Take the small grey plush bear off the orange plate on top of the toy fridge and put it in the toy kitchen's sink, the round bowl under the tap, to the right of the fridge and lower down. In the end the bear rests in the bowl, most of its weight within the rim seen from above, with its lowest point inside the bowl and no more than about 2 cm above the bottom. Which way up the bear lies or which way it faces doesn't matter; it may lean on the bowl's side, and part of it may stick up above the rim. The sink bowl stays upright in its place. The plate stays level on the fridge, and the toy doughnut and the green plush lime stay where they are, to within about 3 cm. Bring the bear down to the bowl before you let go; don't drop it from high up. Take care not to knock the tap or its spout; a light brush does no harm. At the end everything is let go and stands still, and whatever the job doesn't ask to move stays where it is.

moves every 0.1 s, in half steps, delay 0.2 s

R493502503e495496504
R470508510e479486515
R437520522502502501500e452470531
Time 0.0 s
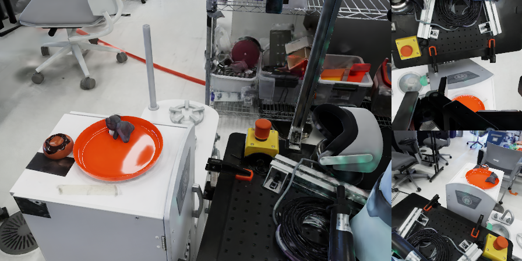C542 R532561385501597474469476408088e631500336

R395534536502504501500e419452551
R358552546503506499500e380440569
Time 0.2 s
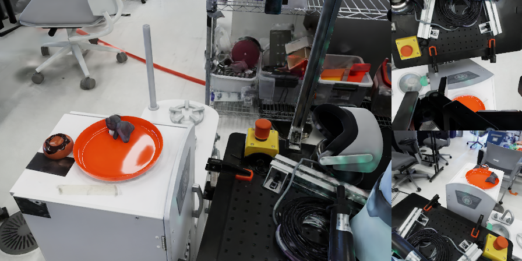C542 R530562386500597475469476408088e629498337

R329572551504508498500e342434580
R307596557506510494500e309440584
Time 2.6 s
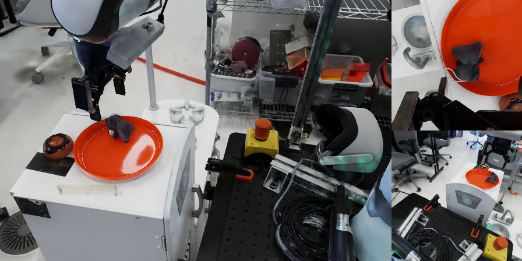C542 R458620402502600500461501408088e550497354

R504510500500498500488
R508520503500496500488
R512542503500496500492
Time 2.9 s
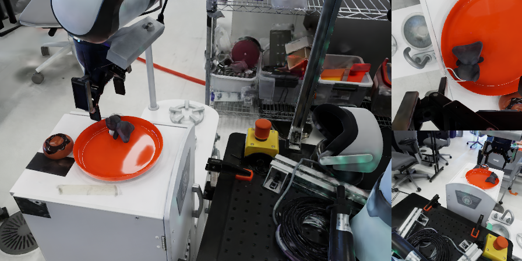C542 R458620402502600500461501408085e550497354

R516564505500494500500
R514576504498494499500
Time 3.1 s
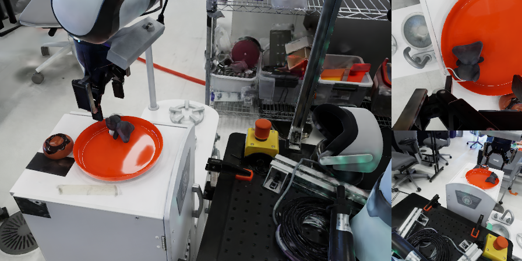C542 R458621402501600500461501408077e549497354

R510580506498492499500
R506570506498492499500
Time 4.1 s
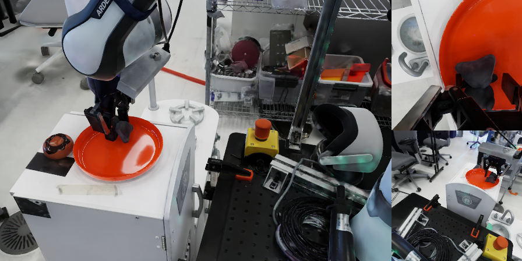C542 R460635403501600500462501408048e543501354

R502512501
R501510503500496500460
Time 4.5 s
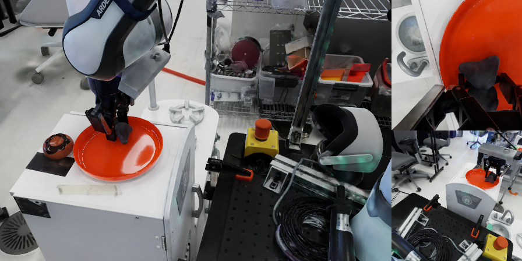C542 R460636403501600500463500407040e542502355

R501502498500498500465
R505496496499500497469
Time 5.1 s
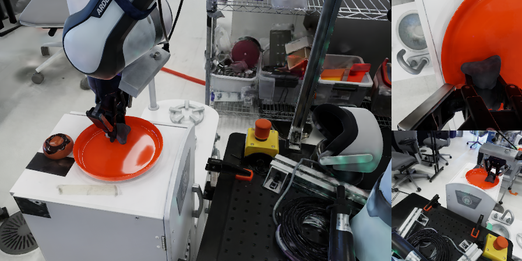C542 R459635404500600500464500407031e543501355

R537372539494534499490
R552386553494546499490
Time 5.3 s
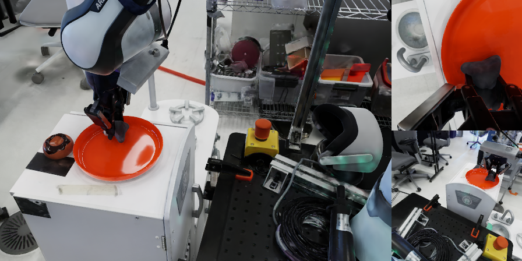C542 R458631404499600499462499407031e545500355

R557406559492550497490
R548440540495538497490
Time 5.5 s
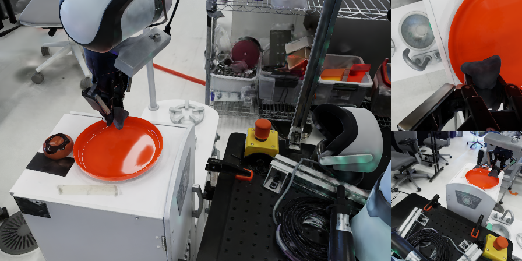C542 R460622409498600497453497412031e549498356

R544458535494536494490
R540468527494536494490
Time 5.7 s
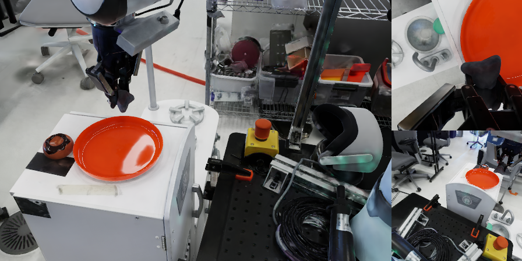C542 R464617415496600496443495418031e553496357

R536472525493536496490
R529472518495528497490
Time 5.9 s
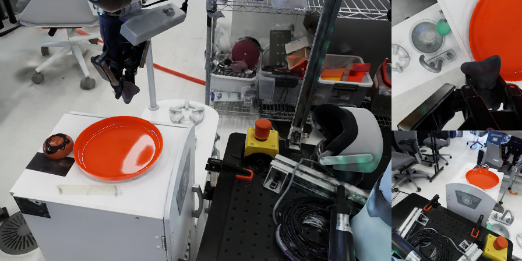C542 R465616416497600496438495422031e554495358

R525470513495524497490
R524470508492522497490
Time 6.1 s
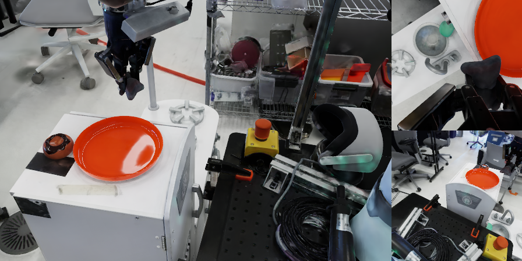C542 R467616420496600496432494427031e554495358

R520470505492522497490
R520470505492520497490
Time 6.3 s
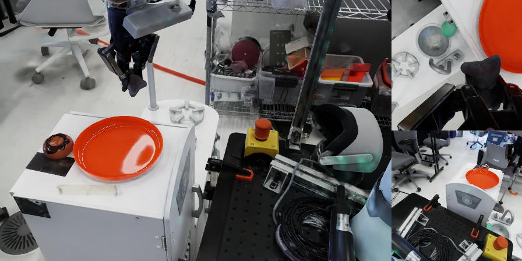C542 R468615421496600495430494429031e555495359

R518472504494518499490
R518472504494518499490
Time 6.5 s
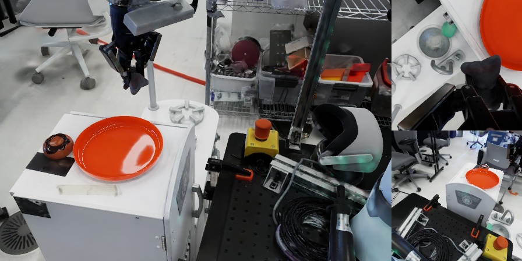C542 R469615422496600495427493432031e555495359

R520472503494518499490
R518472502492516497490
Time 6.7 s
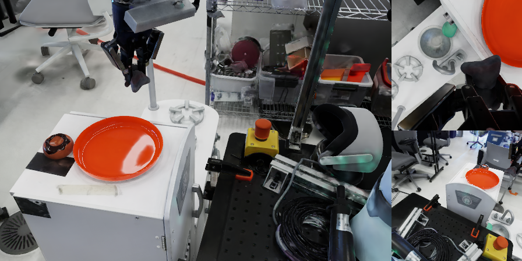C542 R470614423495600495425493435031e555495359

R515474498493512496490
R513476494495510497490
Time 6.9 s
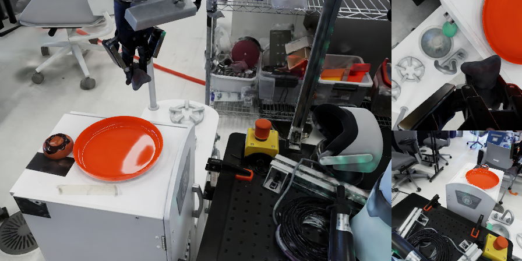C542 R470614424495600494423492436031e556495359

R511478490495508497490
R509478489495506497490
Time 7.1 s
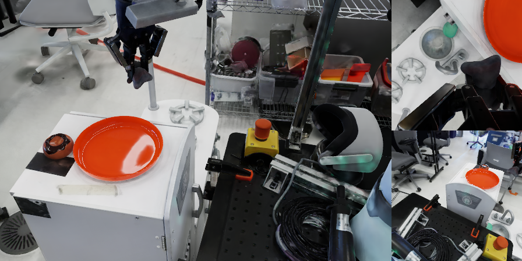C542 R470614425495600494422492437031e556495360

R509478489495506497490
R509478489495506497490
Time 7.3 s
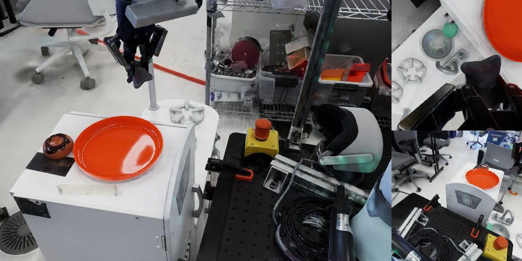C542 R470614425495600494422492438031e556495360

R508480491497506498490
R506486494
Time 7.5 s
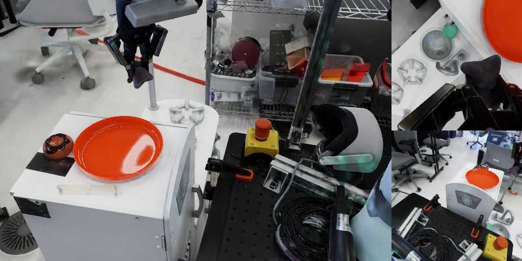C542 R471613424495600493421492439031e556495360

R505492496
hold
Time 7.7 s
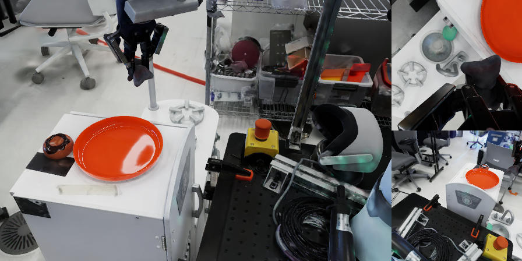C542 R471611424495600492420491440030e557494360

R503504499
R502506501
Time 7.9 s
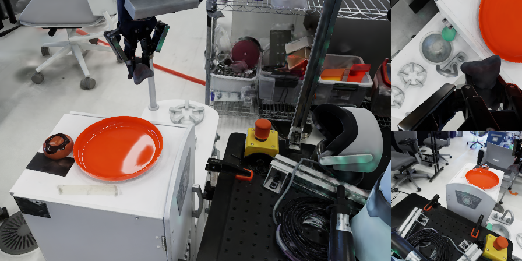C542 R471610423495599491420491441030e558494359

R503506502
R505506503
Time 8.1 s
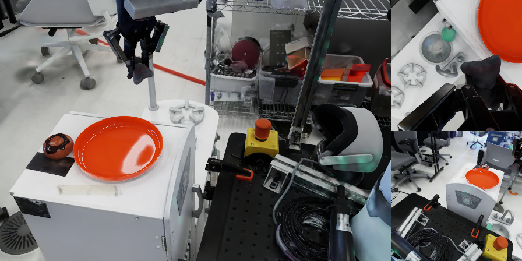C542 R471610423495599491420491441030e558494359

R504506505
R502504504
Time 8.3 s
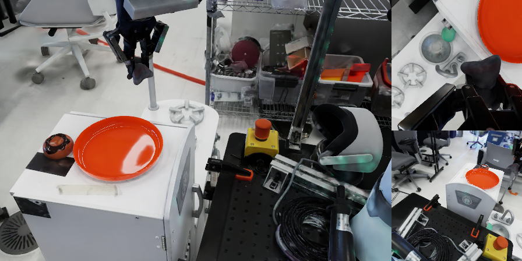C542 R472611423496600491420491440030e558494359

R501504503
hold
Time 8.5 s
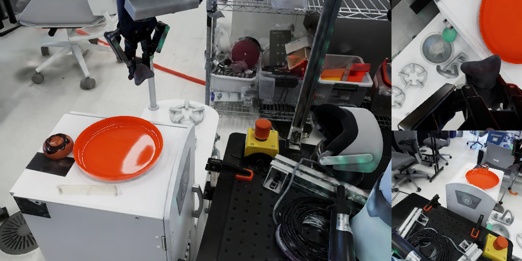C542 R472611423496600491420492440030e558494359

hold
R496502502
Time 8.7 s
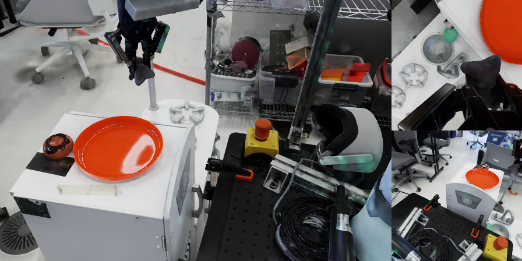C542 R472611423496600492420492440030e558494359

R496500502
R496500502
R496500502
R496500502
R496500502
R500506512
R506510520499500502490
R519524542495500504490
R527538562491498506490
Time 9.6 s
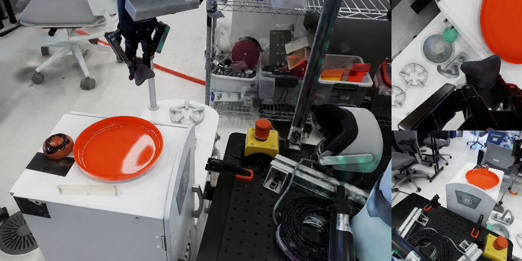C542 R472611424496600492420492441030e557494360

R523536557490498508490
R521544560490498508490
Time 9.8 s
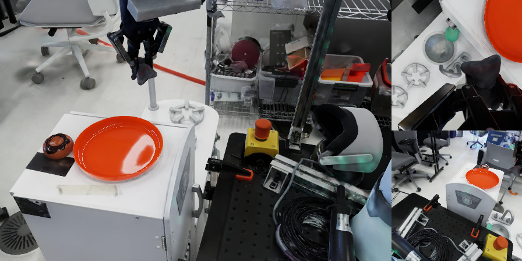C542 R474613427496600491420492441030e557495360

R517550560489496510490
R516558564488496511490
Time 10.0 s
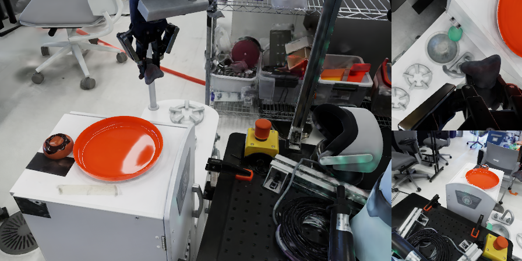C542 R478616431495599489419490442030e555496362

R508546552491496511490
R506556551491496511490
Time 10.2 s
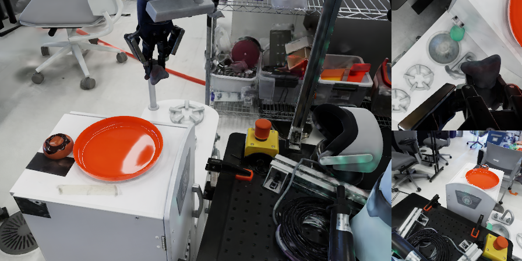C542 R480619435494599487420487442030e553497364

R502562546491496511490
R503574549490496513490
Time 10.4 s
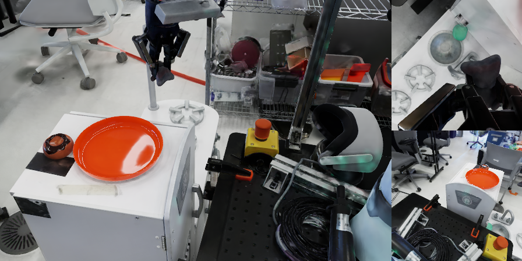C542 R482623439493599485420485442030e551499366

R500560542491496511490
R499568539491496511490
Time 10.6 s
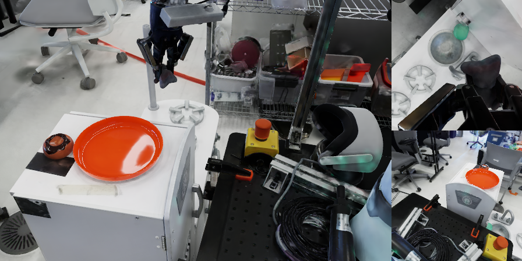C542 R484628441491598483420483442030e548501369

R497574536491496511490
R495586535490496513490
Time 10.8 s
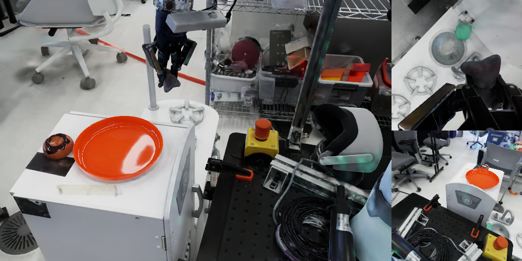C542 R486633444490598482420481443030e546504371

R494570529493498512490
R493576526494498510490
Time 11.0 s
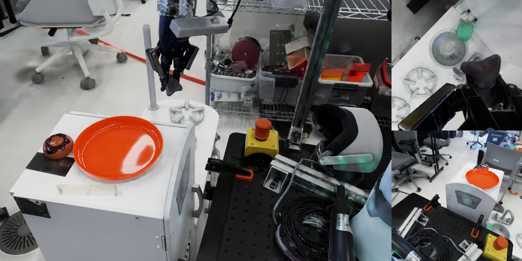C542 R487639447489597479421479443030e543507375

R491580522493498512490
R487590520493498512490
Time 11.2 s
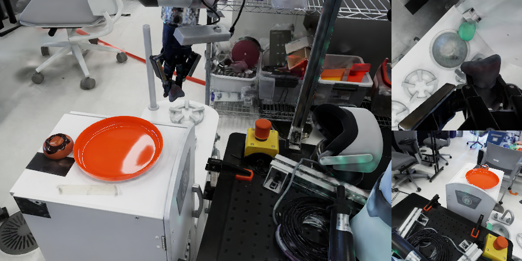C542 R488645448488597478421477443030e541510378

R488572519494498513490
R488578519495498511490
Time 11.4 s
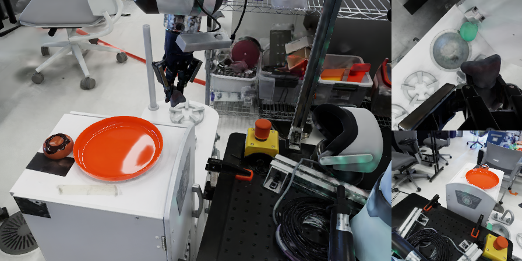C542 R488649448488596476421476444030e539513380

R486582515494498513490
R485592512494498513490
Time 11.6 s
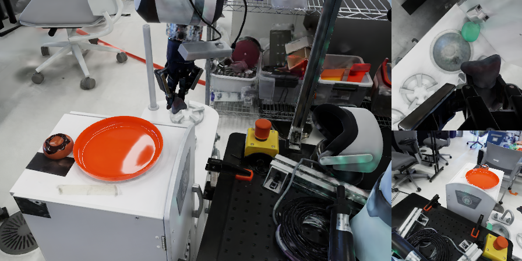C542 R489655449487596476421475444030e537516382

R485574512495498511490
R487580513495498511490
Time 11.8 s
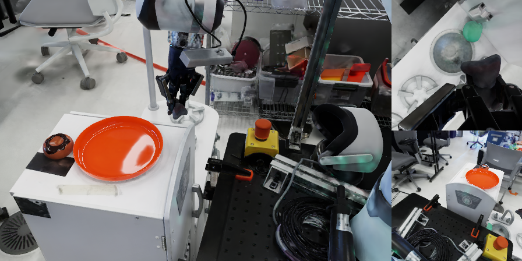C542 R489661449486596474422474444030e536520385

R484584514494498513490
R484592514493500515490
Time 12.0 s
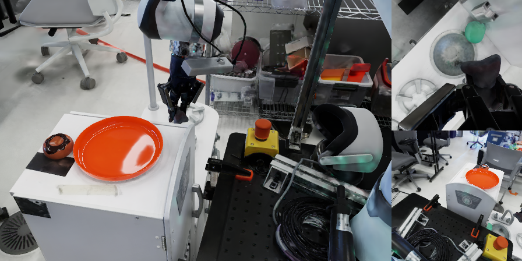C542 R490668450486595473422473444030e534524387

R487576513494500513490
R487580513494500513490
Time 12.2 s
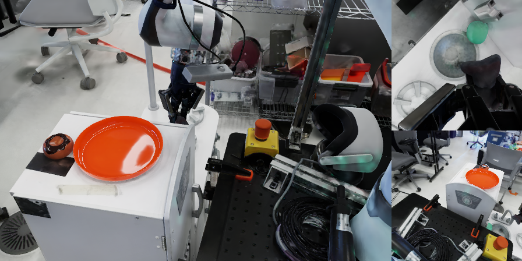C542 R490672450485595472422471444030e533527389

R484584511494500513490
R482594510496500514490
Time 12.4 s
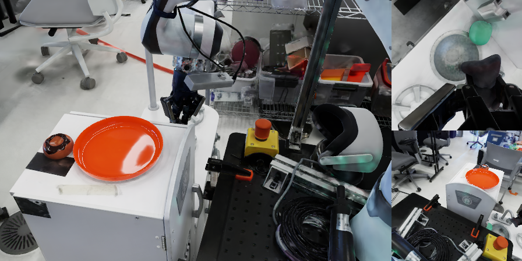C542 R491678450485594471422470445030e532531392

R482576510497500512490
R481582507497500512490
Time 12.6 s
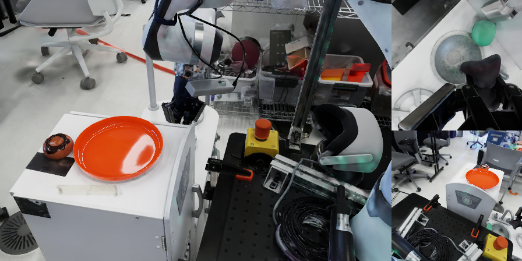C542 R490684450484594470423469445030e532536394

R478586505497500512490
R476594504496500514490
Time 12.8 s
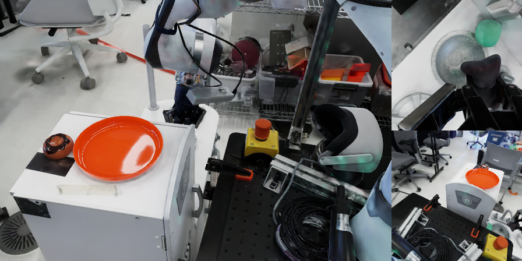C542 R491690450484594469423468445030e531540396

R478576505497500512490
R477580502497500512490
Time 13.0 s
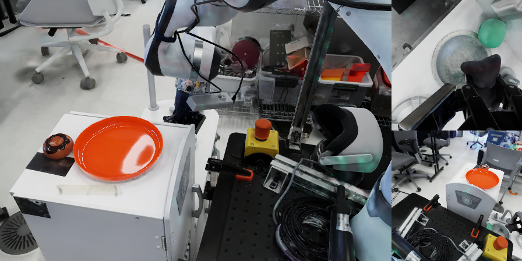C542 R490697449483593468423467445030e530546398

R474584500497502512490
R472588496496502514490
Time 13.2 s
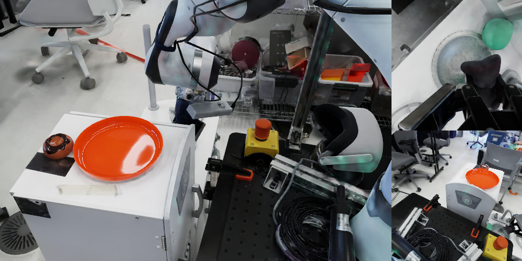C542 R490701449483593468423467445030e530549399

R469596493497502512490
R469602490497502512490
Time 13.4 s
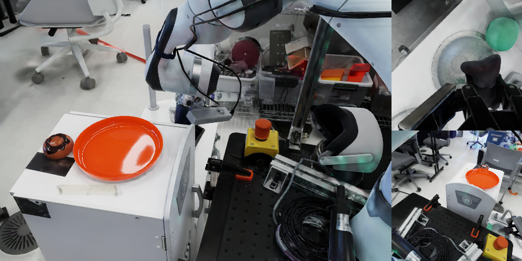C542 R489707448482593467423466445030e530554400

R469586493499502513490
R466586491500502512490
